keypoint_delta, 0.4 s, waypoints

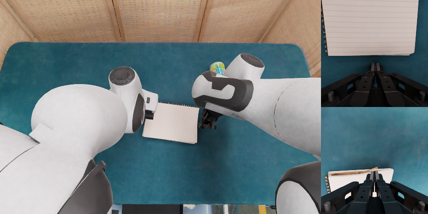R 167 810 241, -25 93 -27, -2 -29 -96, 2. L -85 847 277, 4 100 -4, -14 -3 -99, 1. Camera 868, 1 93 36, 100 -1 0

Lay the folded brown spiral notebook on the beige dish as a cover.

R500510502545509515542514523 L502500503500501512499499503
